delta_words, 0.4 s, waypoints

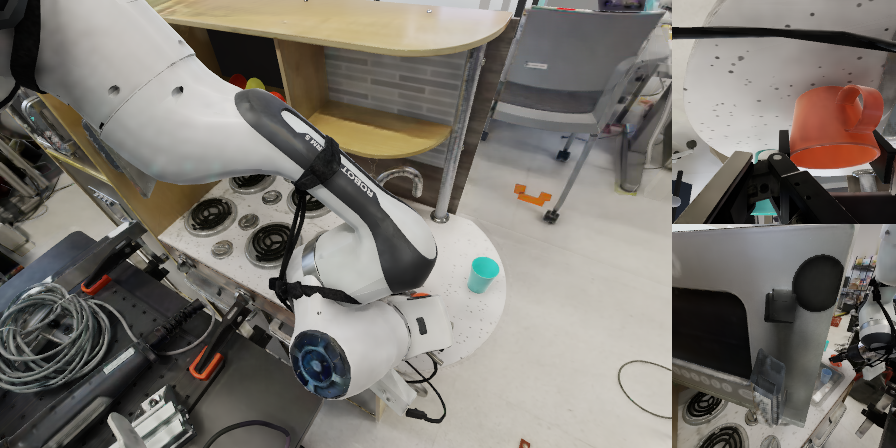R 116 572 277, 46 73 51, -74 -1 68, 58. Camera 602, -7 76 65, 100 9 0

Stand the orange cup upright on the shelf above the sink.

R left 26 up 131 away 31 tipaway 0 close 40
